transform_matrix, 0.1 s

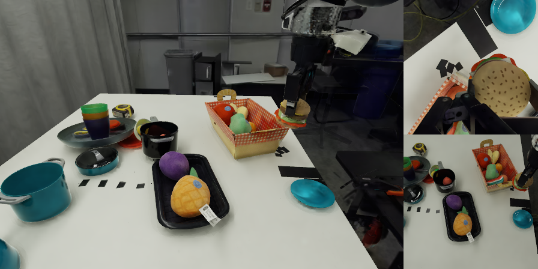R 378 -195 186, 1 -1 -100, 55 83 0, 64. Camera 566 340 399, 7 -87 -48, -100 -8 0
matrix: -0.835 0.551 0.009 0.378 0.551 0.835 -0.006 -0.195 -0.010 0.000 -1.000 0.186; gripper: 0.064

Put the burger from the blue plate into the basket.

matrix: -0.884 0.468 0.000 0.399 0.468 0.884 0.001 -0.242 0.001 0.000 -1.000 0.190; gripper: 0.024
